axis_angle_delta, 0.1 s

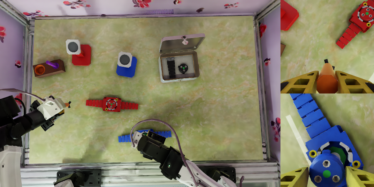R 166 -4 53, 11 34 -93, 91 -41 -4, 42. L 327 334 166, 40 -39 -83, -80 -58 -12, 18. Camera 307 20 862, 9 0 -100, -2 -100 0

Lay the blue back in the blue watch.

right position: 1.0 0.3 0.7; rotation: 0.47 -0.73 -0.50 3.8; gripper: 2.7
left position: 0.0 0.0 0.0; rotation: 0.51 -0.81 0.28 0.1; gripper: 0.3
